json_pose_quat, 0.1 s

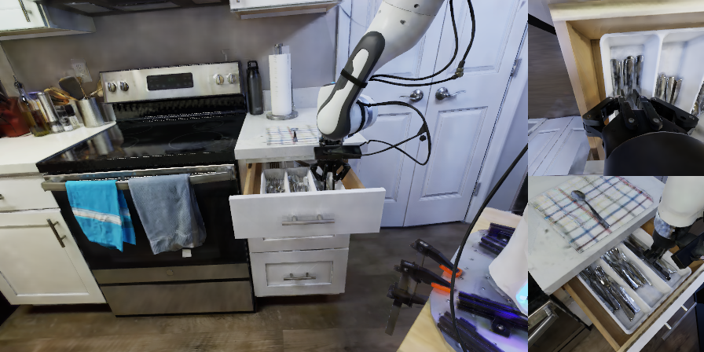R 521 -64 -127, -1 0 -100, 74 68 0, 23. Camera 63 605 318, 69 -57 -44, -66 -75 -7
{"arm": {"position": [0.521, -0.064, -0.127], "rotation": [0.003, -0.402, -0.915, 0.000], "gripper": 0.023}}

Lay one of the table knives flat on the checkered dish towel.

{"arm": {"position": [0.532, -0.070, -0.144], "rotation": [0.000, -0.396, -0.918, 0.000]}}
